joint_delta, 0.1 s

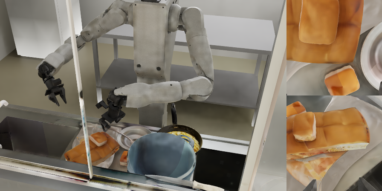R joints 17 -50 -16 105 -21 -24 61, 491 -395 282, 47 67 -58, 82 -57 0, 40. L joints 55 21 -71 -87 -16 36 83, 541 -96 229, -11 -24 -97, -92 39 1, 89. Torso joints -68. Base. Head 0 56. Camera 1793 432 1342, -79 -22 -56, -27 96 0

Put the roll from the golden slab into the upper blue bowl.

R500500500500500500500501 L541441448549490482506500 B500500500 E500501
